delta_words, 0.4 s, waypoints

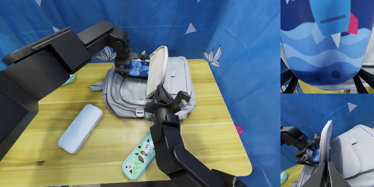R 68 379 242, -2 5 100, 87 48 -1, 5. L -75 486 426, 4 100 1, -9 1 -100, 94. Base. Camera 558, -1 87 50, 100 1 0

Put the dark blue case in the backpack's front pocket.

R right 0 close 5 L right 2 down 4 near 3 tipaway 0 close 40 B500500500
